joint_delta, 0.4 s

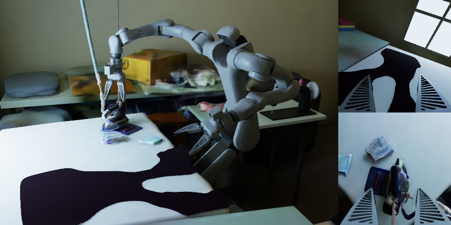R joints 71 -74 -147 -97 42 -56 60, 343 -449 182, 12 12 -99, 70 -72 -1, 110. L joints 141 -18 -9 -168 -16 31 -12, 222 258 175, 94 0 -35, 11 -94 31, 119. Base. Camera 814 1510 820, -36 -87 -34, -92 39 0

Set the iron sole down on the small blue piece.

R484496507500513505472455 L500500500500500500500501 B500500500
